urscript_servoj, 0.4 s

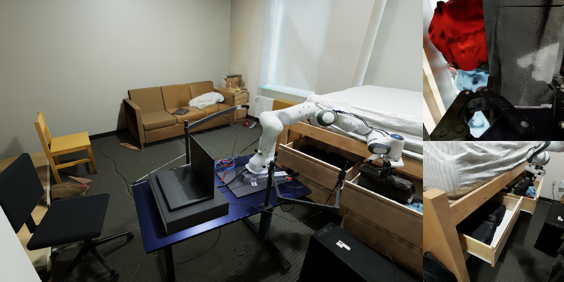R joints -21 71 -22 -57 40 133 30, 691 -436 785, 24 3 -97, 97 10 24, 68. Camera -906 -1042 1647, 38 82 -43, 91 -42 0
servoj([-0.3664, 1.2326, -0.3918, -1.0018, 0.6940, 2.3176, 0.5209])
rq_move(58)

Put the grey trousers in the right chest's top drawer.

servoj([-0.3942, 1.3203, -0.3803, -0.9519, 0.6835, 2.3291, 0.4579])
rq_move(173)
